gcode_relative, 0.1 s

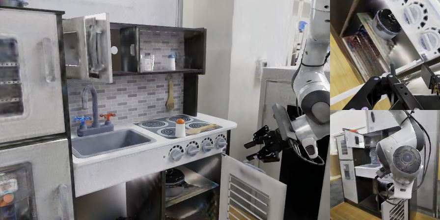R 561 -260 -64, 74 39 -54, 66 -51 55, 48. Camera -2 473 273, 81 -55 -21, -56 -83 0

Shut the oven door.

G91 G1 X-5.3 Y-11.8 Z-1.0 A-1.1 B-1.0 C2.9 S48.4
